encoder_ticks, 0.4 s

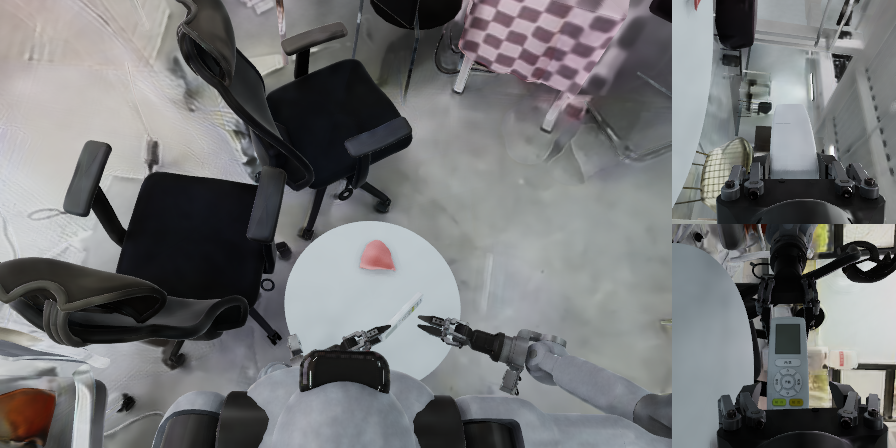R joints -73 0 -19 105 -60 21 52, 267 -199 174, 34 92 -16, 6 15 99, 73. L joints 82 -59 9 -106 -97 21 23, 250 -117 155, 42 -90 10, 6 14 99, 49. Camera -4 9 1279, 43 0 -90, 1 -100 0
1218,2046,1836,3247,1362,2281,2637,73,2981,1373,2151,841,944,2291,2315,49

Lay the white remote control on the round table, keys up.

1218,2046,1836,3245,1362,2282,2639,74,2978,1371,2148,839,946,2290,2322,34
